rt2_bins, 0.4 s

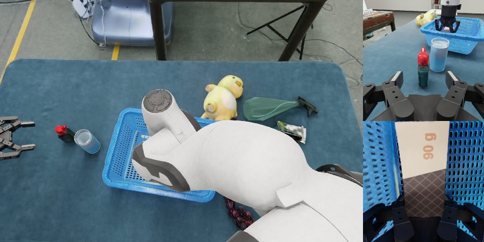R 506 46 23, -1 0 -100, -99 14 1, 49. L 493 478 109, 30 -88 -37, -95 -32 0, 70. Camera 238 -27 858, 40 3 -92, 5 -100 -1

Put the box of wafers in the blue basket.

0 128 128 128 128 128 128 75 128 128 128 128 128 128 43
